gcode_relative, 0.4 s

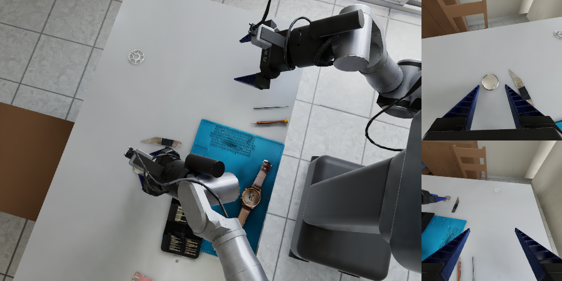R 435 -228 155, 80 10 -59, 14 -99 3, 103. L 603 87 40, 70 -13 -70, -19 -98 0, 60. Camera 395 175 972, 6 -21 -98, -96 -28 0

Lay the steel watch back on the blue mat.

T2 G91 G1 X2.9 Y5.1 Z0.2 A-0.1 B0.4 C-0.5 S63.8
